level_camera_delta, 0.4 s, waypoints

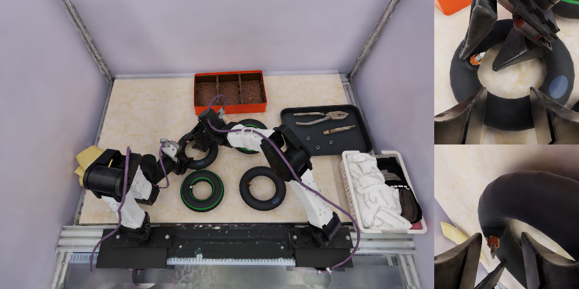R -142 940 537, -55 72 41, 57 69 -45, 46. L -158 926 467, 62 22 75, 77 1 -64, 50. Camera 979, -3 88 48, 100 4 0

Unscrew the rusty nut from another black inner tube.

R495495503503501502499 L499525484486501502499
